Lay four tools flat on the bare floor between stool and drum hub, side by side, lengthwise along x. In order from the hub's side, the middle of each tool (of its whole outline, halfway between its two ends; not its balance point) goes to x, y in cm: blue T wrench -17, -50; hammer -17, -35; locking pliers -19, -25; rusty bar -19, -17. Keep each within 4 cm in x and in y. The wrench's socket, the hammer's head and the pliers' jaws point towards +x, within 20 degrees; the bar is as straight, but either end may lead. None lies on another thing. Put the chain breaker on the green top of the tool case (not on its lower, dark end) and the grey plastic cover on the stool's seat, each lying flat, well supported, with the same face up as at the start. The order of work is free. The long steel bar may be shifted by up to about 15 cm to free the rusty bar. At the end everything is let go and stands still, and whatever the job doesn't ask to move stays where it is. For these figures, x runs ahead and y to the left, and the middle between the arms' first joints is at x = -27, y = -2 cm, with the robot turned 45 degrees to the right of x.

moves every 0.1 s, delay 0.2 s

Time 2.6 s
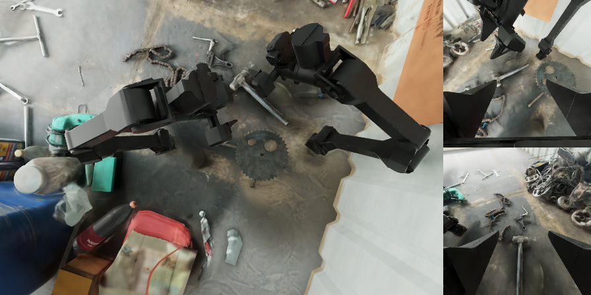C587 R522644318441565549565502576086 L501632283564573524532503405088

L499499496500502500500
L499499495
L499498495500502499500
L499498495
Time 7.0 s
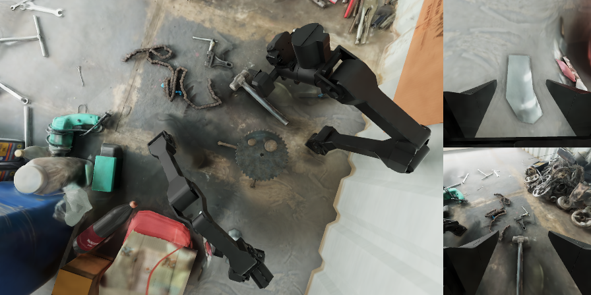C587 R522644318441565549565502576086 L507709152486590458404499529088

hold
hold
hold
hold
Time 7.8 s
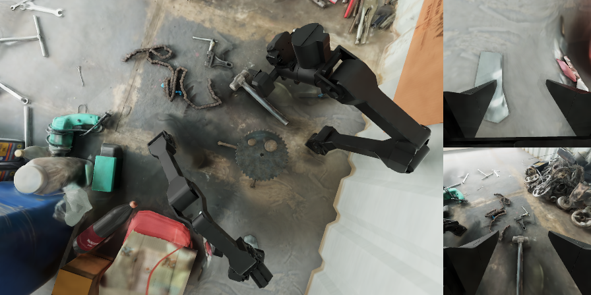C587 R522644318441565549565502576086 L508709152487589457404499528088

L535498501496486501500
L507500500499497500500
L498501499
hold
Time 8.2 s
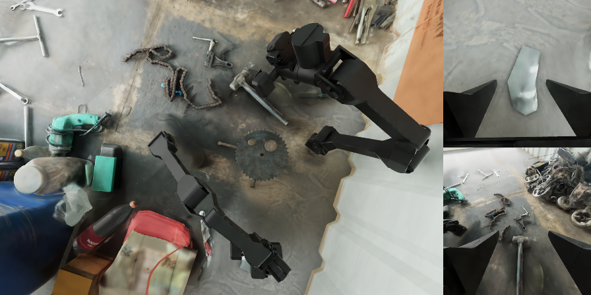C587 R522644318441565549565502576086 L525709151497587450400499504088

hold
hold
hold
hold
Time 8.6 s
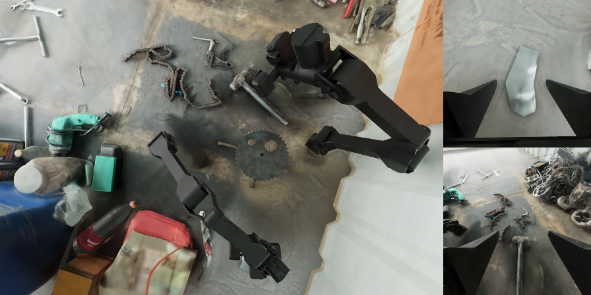C587 R522644318441565549565502576086 L524709151497587450400499504088

L501501499
L501503499
L501504499
L500507500
L500505500
L500505500
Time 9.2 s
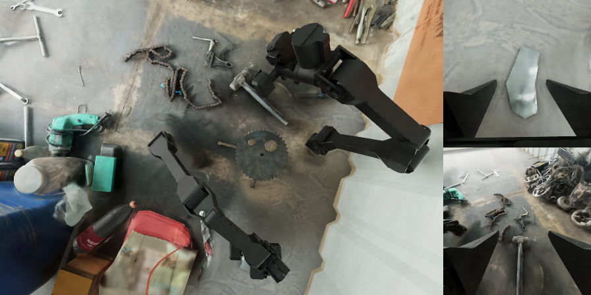C587 R522644318441565549565502576086 L524710151497586450400500504088

L500504499
L500506499
L501505499
L500504499
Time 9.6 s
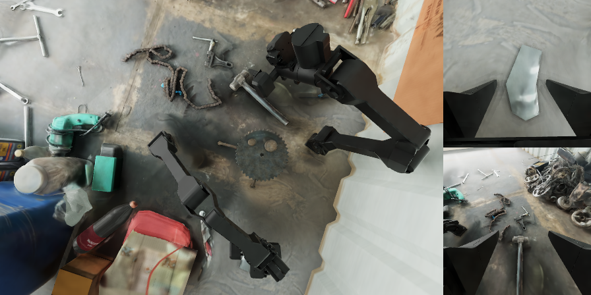C587 R522644318441565549565502576086 L525711151497586450400499504088

L499504499
L500505500
L500506500
L500506500
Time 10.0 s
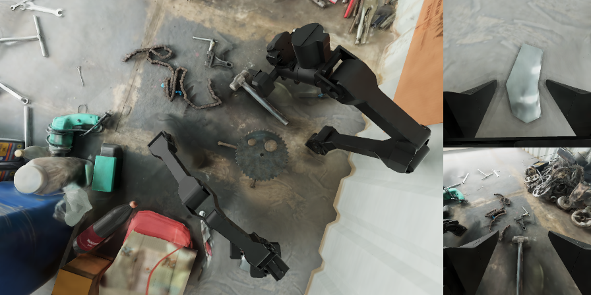C587 R522644318441565549565502576086 L525713150497586450400500504088

L500504500
L499505500
L499505500
L499506500
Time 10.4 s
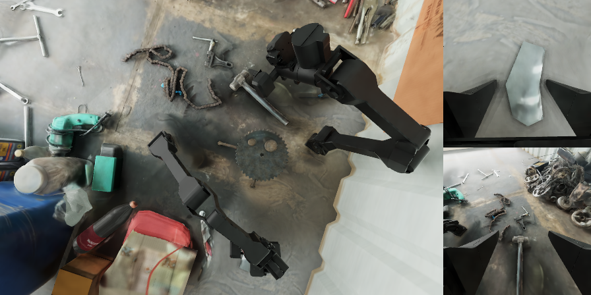C587 R522644318441565549565502576086 L525714150497586450400500504088

L499507500
L500500500
L500500500500500500500
L499501501
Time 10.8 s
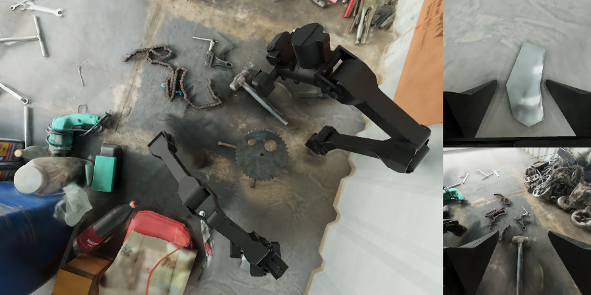C587 R522644318441565549565502576086 L525715150498586449400500504087

L499502501
hold
L499502501
L498501501
